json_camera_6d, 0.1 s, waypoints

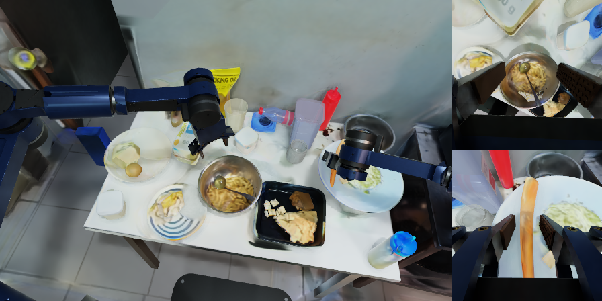R 372 29 952, 28 -7 96, 91 34 -24, 38. L -37 -3 888, 5 43 90, 89 -44 15, 73. Camera 931, 0 -57 -82
{"right": {"position": [0.372, 0.029, 0.952], "rotation": [0.308, -0.938, -0.156, 0.909, 0.339, -0.244], "gripper": 0.038}, "left": {"position": [-0.037, -0.003, 0.888], "rotation": [-0.462, -0.791, 0.401, 0.885, -0.439, 0.154], "gripper": 0.073}}

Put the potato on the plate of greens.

{"right": {"position": [0.367, 0.026, 0.935], "rotation": [0.310, -0.938, -0.154, 0.909, 0.340, -0.241], "gripper": 0.039}, "left": {"position": [-0.038, -0.003, 0.889], "rotation": [-0.460, -0.791, 0.404, 0.887, -0.435, 0.156], "gripper": 0.075}}
